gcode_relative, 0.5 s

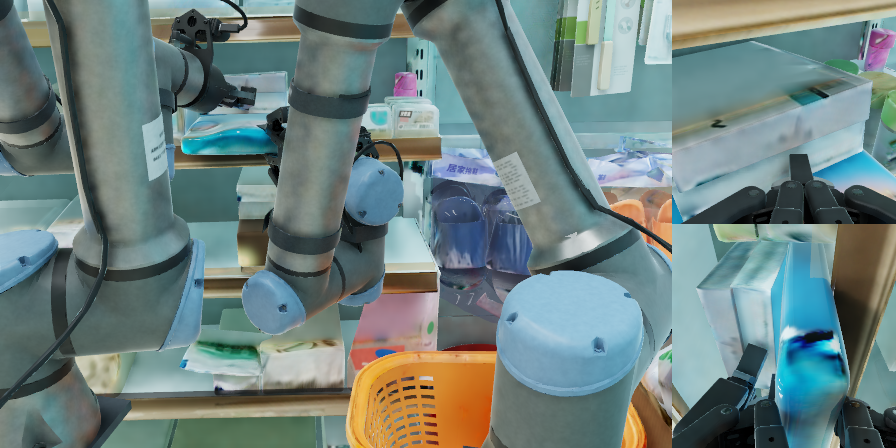R 452 136 1104, 73 68 1, 0 1 -100, 32. L 506 189 1150, 92 -18 -35, -19 -98 0, 0. Camera -553 -192 1367, 91 19 -36, 21 -98 0

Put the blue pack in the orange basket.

T1 G91 G1 X-23.1 Y-6.3 Z-0.2 A0.0 B0.0 C0.0 S13.1
T2 G91 G1 X0.2 Y0.7 Z0.5 A0.0 B0.2 C0.0 S0.0
